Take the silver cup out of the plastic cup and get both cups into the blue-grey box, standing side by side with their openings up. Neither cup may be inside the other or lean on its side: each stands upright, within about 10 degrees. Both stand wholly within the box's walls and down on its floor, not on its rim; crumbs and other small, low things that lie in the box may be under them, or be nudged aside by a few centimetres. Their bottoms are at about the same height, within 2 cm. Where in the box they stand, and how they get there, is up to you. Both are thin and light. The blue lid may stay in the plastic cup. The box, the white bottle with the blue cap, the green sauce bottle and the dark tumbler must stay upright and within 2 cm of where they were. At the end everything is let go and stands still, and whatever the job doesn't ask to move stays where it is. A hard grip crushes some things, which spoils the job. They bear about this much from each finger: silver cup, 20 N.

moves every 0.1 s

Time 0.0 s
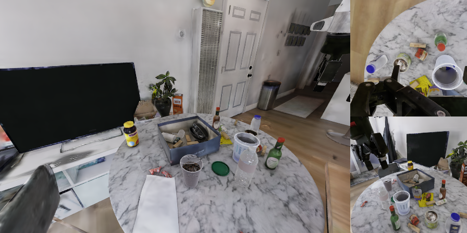C526 R628531365513597519436522426088e679454249

R493507502500502501460
R486515504499504501460
R470531508498510503460
R456544512496516505465
R444557515494524507475
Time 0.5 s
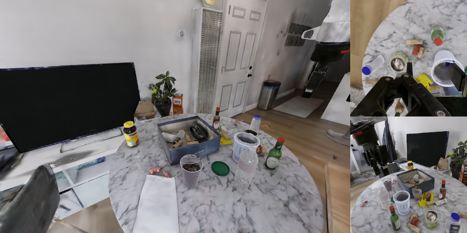C526 R621538366510598516429519432051e674451255

R438564518493529507484
R437569519492532508495
R437571521491534508500
R441571522491532508500
R445571522492529507500
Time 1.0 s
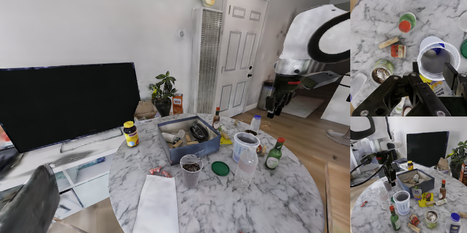C526 R603561370504600506409506459041e658443276

R455565519494522504500
R463559516496515502500
R472545513498509501500
R478533510499506501500
R484517508499504501500
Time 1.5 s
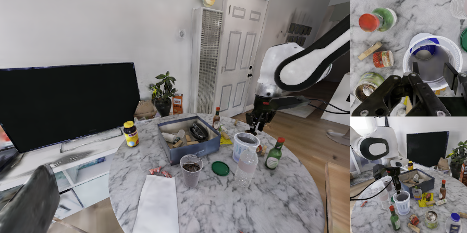C526 R592584374501600500403501476041e642444297

R488507506500503501500
R491500505
R492497504
R492497503
R492497502
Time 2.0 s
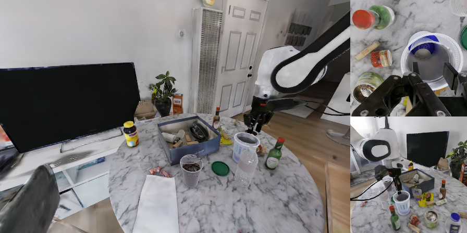C526 R590585375501600500403501477041e640445299

R493498501
R496500500
R498501500
hold
hold
hold
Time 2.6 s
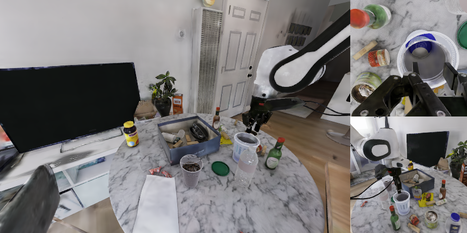C526 R589584375500600500402500479041e640445299

hold
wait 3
R498508503500504500500
R496516505500509500500
R494526507500514500500
R493533508499518500500
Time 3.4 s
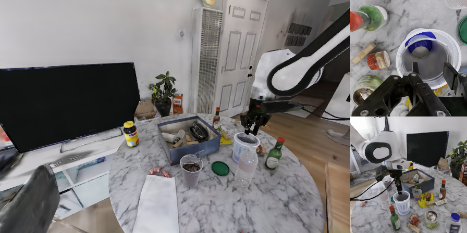C526 R588588376500600501401500488041e638446302

R494534506499515500500
R495533505499510500500
R497526503500505500500
R498519502
R498510501
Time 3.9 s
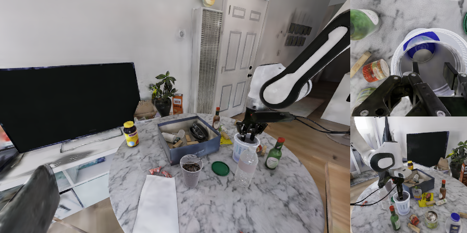C526 R587599378500600500400500499041e631450310

R498504500
hold
hold
hold
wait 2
R500499499500500500521
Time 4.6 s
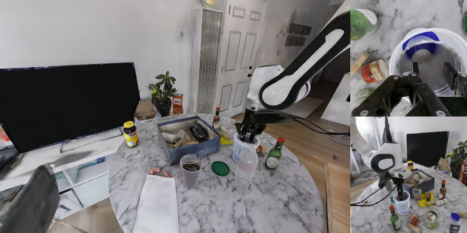C526 R587600378500600500400500499042e631450311

R500499500500500500521
R501499500500500500518
R501499500500500500509
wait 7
R501501500
R501503500
R501505500
R501507500
R501508500
R501509500
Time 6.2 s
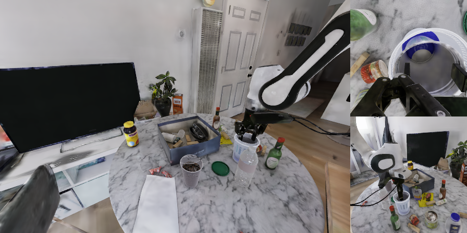C526 R587600378500600500400500499062e631450311

R501510499
R501510499
R501509499
R501509499
R501509498
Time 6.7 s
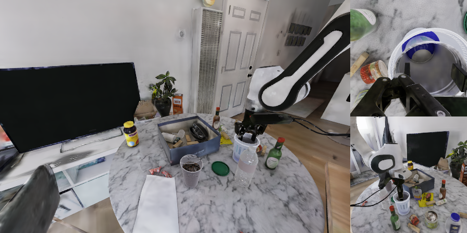C526 R587600378500600501400500499061e630451311

R501509498
R502508498
R502508498
R502507498
R502507497
R502507497
R502507497
R502507497
R502507497
R502507497
R502506497
R502506497
R500501500
R499496502
R499489502
R499482502
R499467501
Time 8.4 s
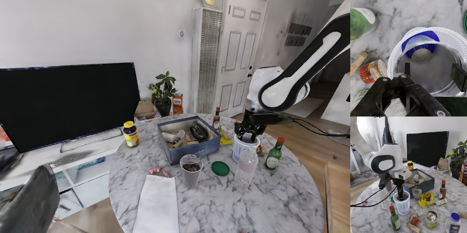C526 R586601378499600501400499499061e631450311

R499452501
R500432501
R501417500
R503406500
R505400499
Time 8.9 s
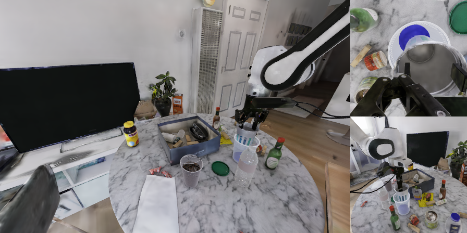C526 R584581379498600499400498499061e638446301

R492408502
R479417505
R466440507
R457460509500500497500
R461478510500500496500
